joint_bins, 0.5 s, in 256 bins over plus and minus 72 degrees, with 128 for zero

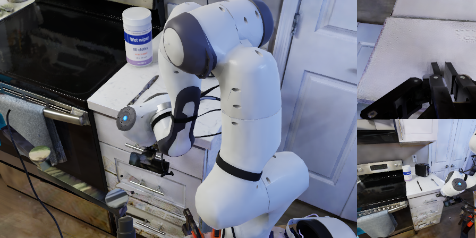R joints 18 15 6 -147 -79 145 133, 425 104 -101, 37 -45 -81, 60 79 -17, 12. Camera -460 228 840, 74 -11 -66, -14 -99 1

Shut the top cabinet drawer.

128 128 128 128 128 128 128 35
